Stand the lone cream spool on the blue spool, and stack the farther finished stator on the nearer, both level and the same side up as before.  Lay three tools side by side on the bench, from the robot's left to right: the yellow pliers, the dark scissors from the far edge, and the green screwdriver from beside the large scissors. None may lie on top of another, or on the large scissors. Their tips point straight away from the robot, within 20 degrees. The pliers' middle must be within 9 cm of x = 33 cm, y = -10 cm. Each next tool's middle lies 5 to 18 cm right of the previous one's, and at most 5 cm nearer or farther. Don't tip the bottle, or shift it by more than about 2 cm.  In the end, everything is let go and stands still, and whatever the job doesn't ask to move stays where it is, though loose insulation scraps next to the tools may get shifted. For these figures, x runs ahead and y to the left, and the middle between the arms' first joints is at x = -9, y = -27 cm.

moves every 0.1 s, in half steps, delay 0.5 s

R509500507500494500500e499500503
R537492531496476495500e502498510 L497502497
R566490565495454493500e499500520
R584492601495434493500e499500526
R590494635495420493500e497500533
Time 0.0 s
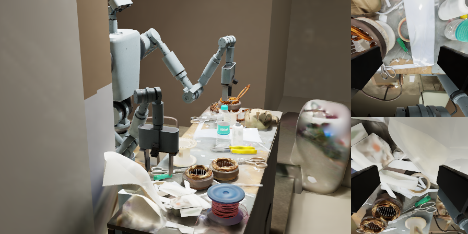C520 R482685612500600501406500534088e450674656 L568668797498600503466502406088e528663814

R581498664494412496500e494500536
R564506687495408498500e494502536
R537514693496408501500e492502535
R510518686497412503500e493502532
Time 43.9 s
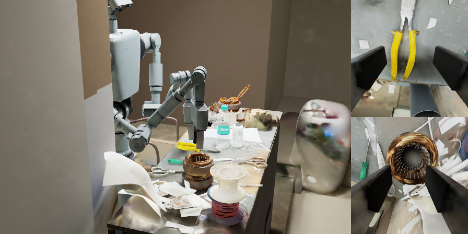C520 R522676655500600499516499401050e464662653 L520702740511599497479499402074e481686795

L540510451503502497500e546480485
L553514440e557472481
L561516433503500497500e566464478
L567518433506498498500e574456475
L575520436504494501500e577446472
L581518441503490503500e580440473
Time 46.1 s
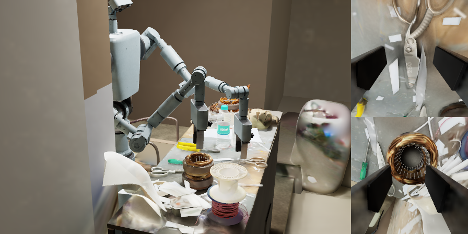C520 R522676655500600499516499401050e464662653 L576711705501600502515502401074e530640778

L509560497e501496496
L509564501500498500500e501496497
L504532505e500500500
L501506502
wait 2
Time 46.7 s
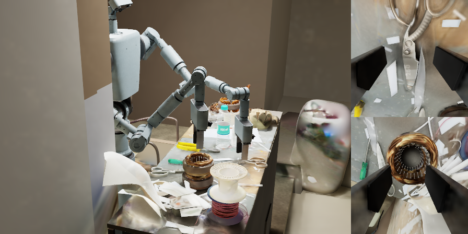C520 R522676655500600499516499401050e464662653 L577715704501600501516501401074e530640778

hold
L500500500500500500460
L501500502500500500460
L500500500500500500460
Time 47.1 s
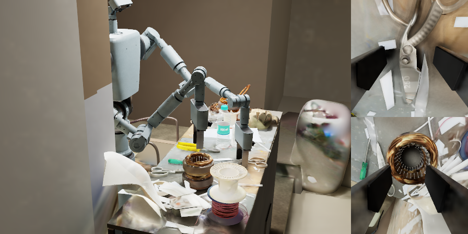C520 R522676655500600499516499401050e464662653 L578721704500600501516501401074e530639777

L500500500500500500478
L500498500500500500486
L500500500500500500486
L500500500500500500486
hold
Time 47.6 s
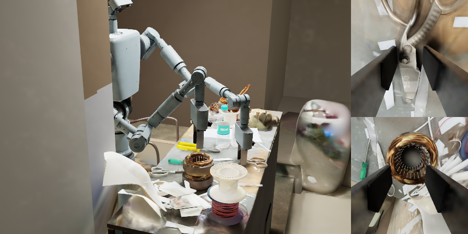C520 R522676655500600499516499401050e464662653 L578721704500600501516501401035e530639777

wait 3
L500482500
L500462500
L498438501
L496420499
L468430505499516498490e524494532
L441444507499532498490e522512543
L438458512500536500490
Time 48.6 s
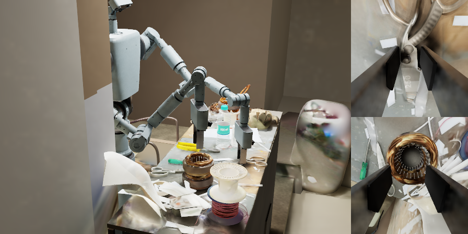C520 R522676655500600499516499401050e464662653 L577719704500600501516501401031e531639778

L445464512500538500490
L469478503498556501490
L494496500500574500490
L503500501499588498490
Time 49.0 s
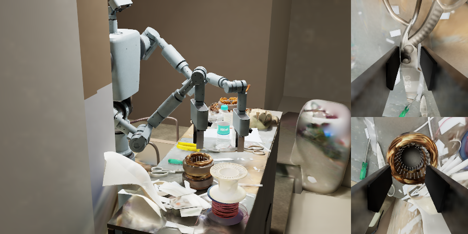C520 R522676655500600499516499401050e464662653 L572703704501600501508500400031e534638781

L501498502500598500490
L501498502502600499490e503496501
L503498501500600500490e497502499
L499502498500600500490
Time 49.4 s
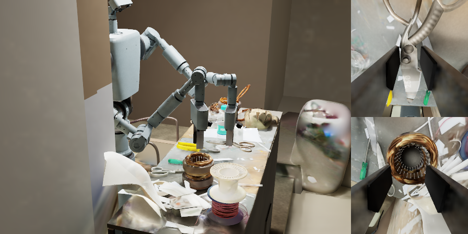C520 R522676655500600499516499401050e464662653 L562698706500600501468501405031e536639787

L500500500500600500490
L501498502500600500490
L503498501499600498490e495508498
L503498501500600500490e490516495
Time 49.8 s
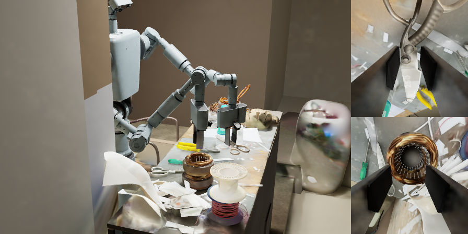C520 R522676655500600499516499401050e464662653 L563698707501600501411502453031e539636788

L497502499501598502490
L500500500500600500490
L503500501499600498490e498504501
L503498501500586500490e492514496
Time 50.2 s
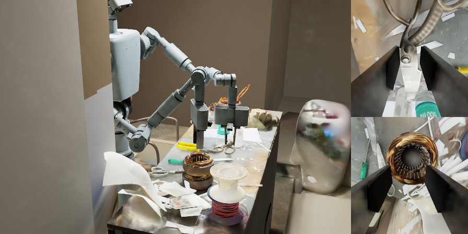C520 R522676655500600499516499401050e464662653 L563698707501600500405501531031e540633789

L498500501501572502490
L499500498500536500490
Le496508499
Le495510498
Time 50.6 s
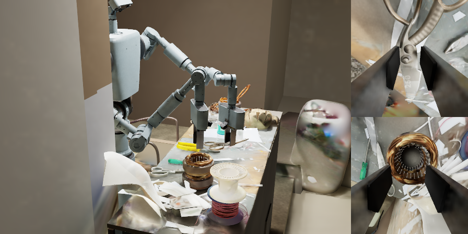C520 R522676655500600499516499401050e464662653 L564698707501600500456501590031e540633789

hold
hold
hold
L480516503502504499490e491520503
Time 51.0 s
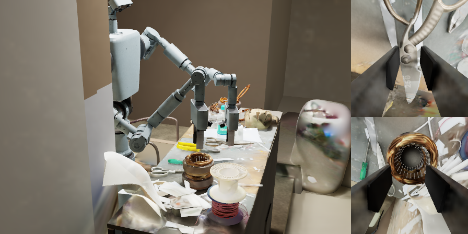C520 R522676655500600499516499401050e464662653 L564698707500600500496500600031e540634789

L430556513504514499490e467568510
L372594521504524501490e437618519
L327604527503526501490e407644525
L316588531499522503490e389642530
L336558528495518504490e396614530
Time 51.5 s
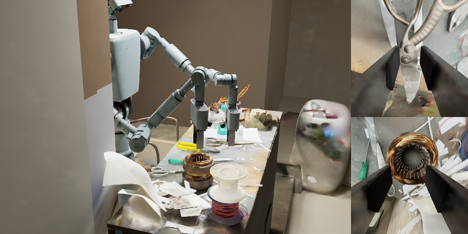C520 R522676655500600499516499401050e464662653 L564698707501600500496500600031e538638789

L394532518495510504490e428568520
L458510507e469528509
L490502502
hold
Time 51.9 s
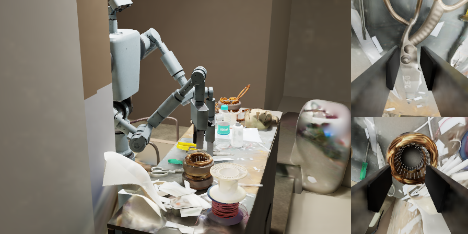C520 R522676655500600499516499401050e464662653 L535716711502600502513497599031e525658792

hold
hold
L500500500500500500520
L500500500500500500520
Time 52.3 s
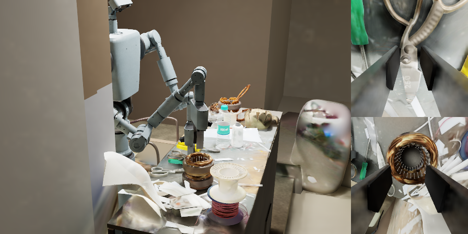C520 R522676655500600499516499401050e464662653 L518721714501600499519500598031e512672796

L500500500500500500509
hold
hold
hold
hold
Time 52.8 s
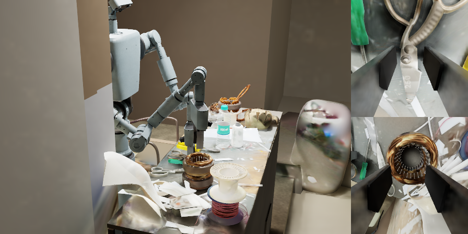C520 R522676655500600499516499401050e464662653 L517721714501600499519500598046e512672796

hold
L500482500
L500464500
L501442497e487498475
L501426497e485494465
L484426502
L471434513
L461448514
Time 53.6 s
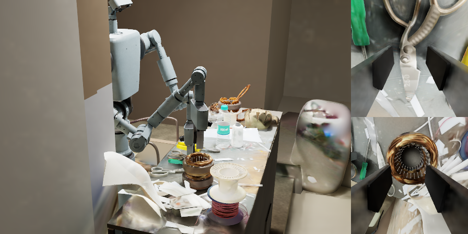C520 R522676655500600499516499401050e464662653 L517719715501600500519500598050e512672795

L454462519
L470480511
L492496501
hold
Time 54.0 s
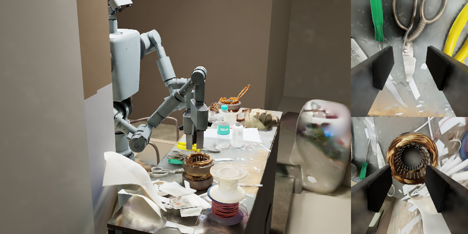C520 R522676655500600499516499401050e464662653 L515704716501600500519500598050e510671790

hold
hold
hold
hold
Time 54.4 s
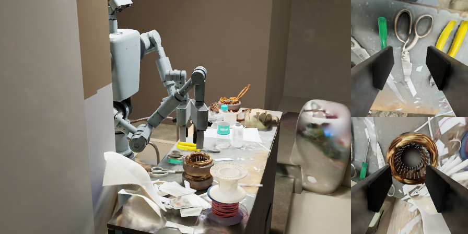C520 R522676655500600499516499401050e464662653 L508697719501600500519500598050e508671788

hold
hold
hold
hold
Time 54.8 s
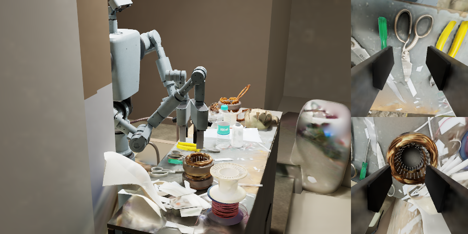C520 R522676655500600499516499401050e464662653 L508697719501600500519500598050e508671788

hold
hold
hold
hold
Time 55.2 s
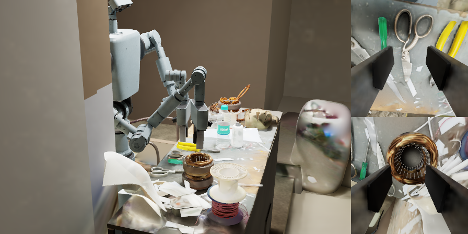C520 R522676655500600499516499401050e464662653 L508697719501600500519500598050e508671788

done
